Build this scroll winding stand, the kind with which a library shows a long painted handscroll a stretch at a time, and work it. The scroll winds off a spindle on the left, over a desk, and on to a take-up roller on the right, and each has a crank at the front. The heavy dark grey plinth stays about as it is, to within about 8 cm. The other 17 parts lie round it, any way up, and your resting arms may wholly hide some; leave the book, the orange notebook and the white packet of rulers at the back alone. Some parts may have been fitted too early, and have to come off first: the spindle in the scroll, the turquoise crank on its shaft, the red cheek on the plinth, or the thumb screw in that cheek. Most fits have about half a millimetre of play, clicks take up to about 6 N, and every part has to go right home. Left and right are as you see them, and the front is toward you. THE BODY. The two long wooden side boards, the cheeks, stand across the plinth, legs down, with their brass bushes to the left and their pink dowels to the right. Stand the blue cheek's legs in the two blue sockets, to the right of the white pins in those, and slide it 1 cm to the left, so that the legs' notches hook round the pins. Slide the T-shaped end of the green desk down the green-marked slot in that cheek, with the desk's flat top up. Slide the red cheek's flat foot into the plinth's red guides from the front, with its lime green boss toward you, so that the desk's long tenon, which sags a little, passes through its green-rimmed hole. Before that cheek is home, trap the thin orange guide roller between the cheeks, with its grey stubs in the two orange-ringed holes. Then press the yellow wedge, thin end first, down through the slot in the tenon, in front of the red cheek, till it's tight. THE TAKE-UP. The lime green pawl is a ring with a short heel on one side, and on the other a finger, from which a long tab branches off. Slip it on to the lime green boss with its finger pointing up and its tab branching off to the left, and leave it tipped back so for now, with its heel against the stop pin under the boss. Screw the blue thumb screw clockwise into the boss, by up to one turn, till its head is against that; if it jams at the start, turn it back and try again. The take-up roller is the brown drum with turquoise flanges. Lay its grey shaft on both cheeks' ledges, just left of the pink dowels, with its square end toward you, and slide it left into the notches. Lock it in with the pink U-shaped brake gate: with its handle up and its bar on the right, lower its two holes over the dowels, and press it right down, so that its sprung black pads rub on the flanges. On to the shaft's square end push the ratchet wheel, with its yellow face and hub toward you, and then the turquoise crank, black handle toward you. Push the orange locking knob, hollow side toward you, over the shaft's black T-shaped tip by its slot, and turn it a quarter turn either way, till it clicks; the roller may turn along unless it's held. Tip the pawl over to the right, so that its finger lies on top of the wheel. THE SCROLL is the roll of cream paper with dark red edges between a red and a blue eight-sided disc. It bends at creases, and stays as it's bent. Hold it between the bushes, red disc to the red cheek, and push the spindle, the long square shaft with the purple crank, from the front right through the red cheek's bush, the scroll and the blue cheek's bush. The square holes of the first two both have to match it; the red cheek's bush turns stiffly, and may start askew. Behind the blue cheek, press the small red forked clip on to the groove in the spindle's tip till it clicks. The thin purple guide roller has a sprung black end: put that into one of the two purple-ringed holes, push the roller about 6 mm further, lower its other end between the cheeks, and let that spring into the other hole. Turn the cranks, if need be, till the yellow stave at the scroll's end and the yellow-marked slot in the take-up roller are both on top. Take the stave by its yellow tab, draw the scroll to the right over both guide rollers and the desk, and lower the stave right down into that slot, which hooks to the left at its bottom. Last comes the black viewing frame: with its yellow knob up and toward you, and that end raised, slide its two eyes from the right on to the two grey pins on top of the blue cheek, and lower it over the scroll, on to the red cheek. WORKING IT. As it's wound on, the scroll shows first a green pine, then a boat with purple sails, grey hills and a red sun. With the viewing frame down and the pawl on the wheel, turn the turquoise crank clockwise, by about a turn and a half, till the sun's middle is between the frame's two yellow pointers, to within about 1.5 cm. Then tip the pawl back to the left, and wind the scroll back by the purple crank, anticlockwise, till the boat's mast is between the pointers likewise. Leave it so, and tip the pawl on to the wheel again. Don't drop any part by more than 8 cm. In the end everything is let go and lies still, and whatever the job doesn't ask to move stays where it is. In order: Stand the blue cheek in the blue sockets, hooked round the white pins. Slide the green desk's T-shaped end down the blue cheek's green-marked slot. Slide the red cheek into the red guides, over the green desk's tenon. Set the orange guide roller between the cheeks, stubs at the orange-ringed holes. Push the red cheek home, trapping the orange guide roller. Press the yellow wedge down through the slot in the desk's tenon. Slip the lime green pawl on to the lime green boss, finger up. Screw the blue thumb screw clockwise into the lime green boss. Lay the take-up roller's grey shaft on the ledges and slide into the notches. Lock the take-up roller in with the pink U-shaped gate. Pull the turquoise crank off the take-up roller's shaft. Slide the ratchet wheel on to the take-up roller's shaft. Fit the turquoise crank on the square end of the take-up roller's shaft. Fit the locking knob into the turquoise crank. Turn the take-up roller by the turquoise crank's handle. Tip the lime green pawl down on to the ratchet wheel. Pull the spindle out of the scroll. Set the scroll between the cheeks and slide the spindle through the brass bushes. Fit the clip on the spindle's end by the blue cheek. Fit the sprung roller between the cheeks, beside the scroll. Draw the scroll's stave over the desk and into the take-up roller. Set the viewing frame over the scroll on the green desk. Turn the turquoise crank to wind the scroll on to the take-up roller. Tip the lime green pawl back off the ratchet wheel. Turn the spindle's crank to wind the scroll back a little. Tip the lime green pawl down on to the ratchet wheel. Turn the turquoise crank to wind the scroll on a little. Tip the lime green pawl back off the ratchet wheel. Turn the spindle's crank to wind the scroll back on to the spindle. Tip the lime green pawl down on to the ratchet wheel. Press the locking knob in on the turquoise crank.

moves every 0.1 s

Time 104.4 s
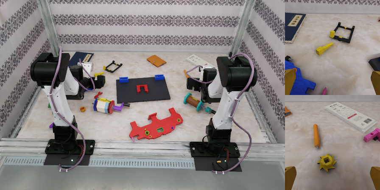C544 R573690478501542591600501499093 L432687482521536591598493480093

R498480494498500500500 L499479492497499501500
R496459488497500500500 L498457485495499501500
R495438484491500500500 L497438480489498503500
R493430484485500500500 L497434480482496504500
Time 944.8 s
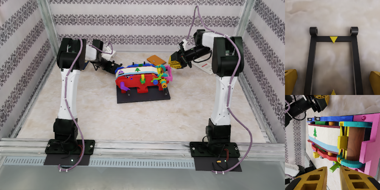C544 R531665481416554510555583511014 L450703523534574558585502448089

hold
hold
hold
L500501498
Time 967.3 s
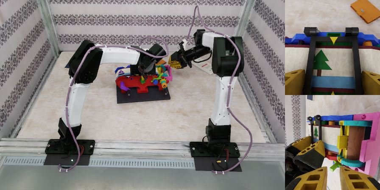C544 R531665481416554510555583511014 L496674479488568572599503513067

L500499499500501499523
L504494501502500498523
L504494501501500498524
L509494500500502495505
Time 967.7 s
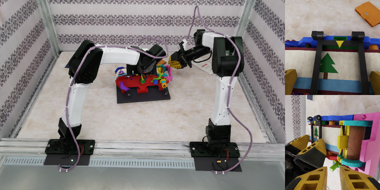C544 R531665481416554510555583511014 L494673480484565574598507516091

L512496499498503494500
L513497499498504493500
L513497499498504493500
L514497499497504493500
L513497499498504493500
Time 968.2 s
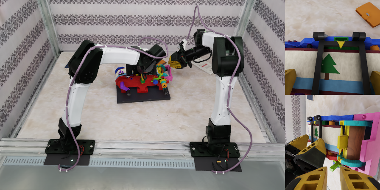C544 R531665481416554510555583511014 L494673480483565574598507516092

L513497499498504493500
L509490491498502495500
L504482484499499496500
L502477482500499497500
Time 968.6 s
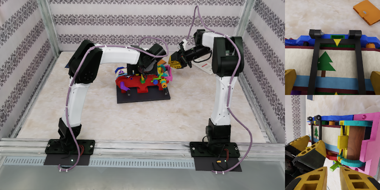C544 R531665481416554510555583511014 L495673479486567572599504515092

L500475480
L500476479
L500479480
L501486484500500500500
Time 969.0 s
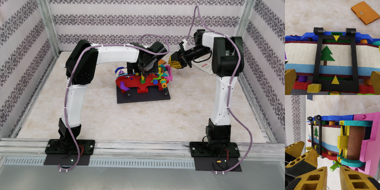C544 R531665481416554510555583511014 L496668474488568572599502515092

L503491488500501501500
L503493491
L502493493
L502494494
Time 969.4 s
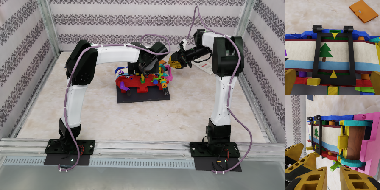C544 R531665481416554510555583511014 L497667473488568572599503514092

L501494495
L500495495
L500496494
L500496494
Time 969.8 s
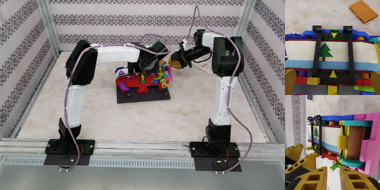C544 R531665481416554510555583511014 L497667472488568572599503514092

L500496495
L499495498
L498495500
L498496501
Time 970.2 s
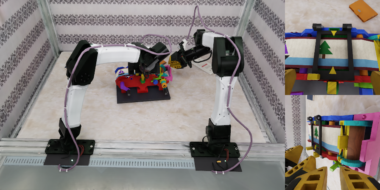C544 R531665481416554510555583511014 L497667471488568572599504514092

L499497501
L499497500
L499498500
hold
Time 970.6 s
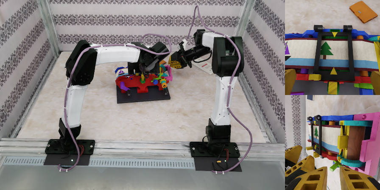C544 R531665481416554510555583511014 L497666471487568573599503514092

hold
hold
hold
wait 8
R507504488504502496525 L491495497500506499460
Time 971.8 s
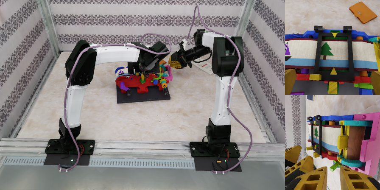C544 R531665480417554510555583511019 L497666471488568573599503514083

R513509475508504492525 L481488493501511498460
R515509472510505491514 L480485492501513497462
R516508478516507488500 L479479495503517494482
R515511484520508485500 L479482496503520494491
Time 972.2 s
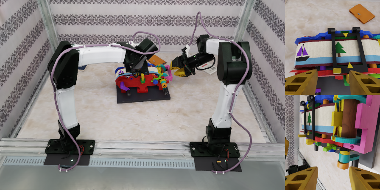C544 R534668468421559517562578514038 L487660467496566575600501504036

R513518483521510482500 L475492492502524495500
R511518487523511481500 L476494492503526495500
R506516492525511480500 L480499493504528494500
R505515496525512480500 L482504492504529494500
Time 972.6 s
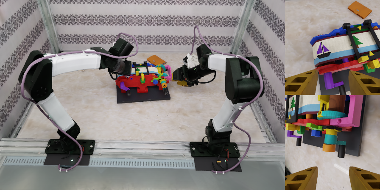C544 R536675456434568533575563521038 L472660463512566574599498486036

R505514500525513480500 L485509492505531494500
R506513502525515481500 L486512491505532493500
R505512504526516481500 L499506495505526494500
R504510506527517481500 L512498499505520494500
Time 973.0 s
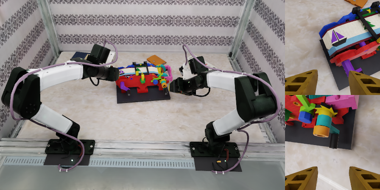C544 R534683449449571549586543527038 L462665459526565571595496469036

R503507510527517482500 L522492502505515495500
R502504512528518483500 L519493502504511495500
R501501515529520483500 L515496502504509496500
R500498516529520485500 L513496502503507496500
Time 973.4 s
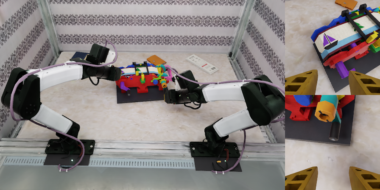C544 R531689445465568564593521529038 L465664459533563570592494462036

R504493520524519490500 L511497502503506497500
R505491523520518494500 L507498502502503498500
R503489523518515496500 L504500502
R498491520516512497500 L501502501
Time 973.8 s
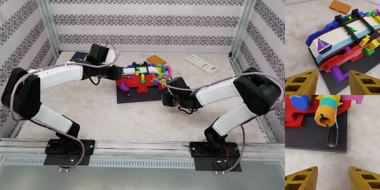C544 R530691447478561576597508522038 L467662460538560571590493458036

R496491516514510498500 L500503500
R496490516513510499500 L499504500
R496489515512509499500 L499504500
R495490515512508499500 L499503500
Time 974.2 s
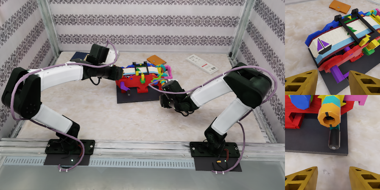C544 R528693448483558580598502520038 L467663460538560570590493458036

R495487514511508500500
R495485514510507501500
R496483513509506502500
R497484513509506503500
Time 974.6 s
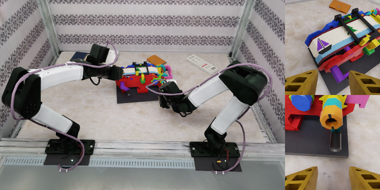C544 R527693449485556582598500518038 L467663460538560570590493458036

R498486511508505503500
R498488510507505502500
R498489509506504502500
R498491506504503502500
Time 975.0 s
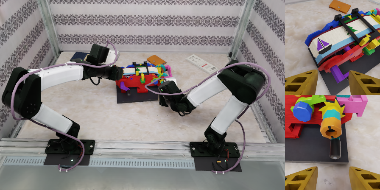C544 R527690451487552585599500515038 L467663460538560570590493458036

R500495503503502501500
hold
hold
R501503499
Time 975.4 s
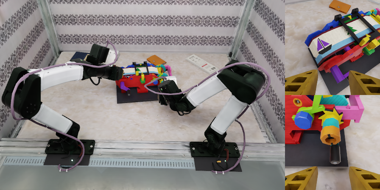C544 R527689452488549586599501513038 L467663460538560570590493458036

R501503499
R501503499
R500502499
R501502499
R500502499
R500502499
R501502499
R501502499
R500502499
R500502499
R501502499
R500502499
R500502499
R501502499
R493500508501497502500
R488498515503495503500
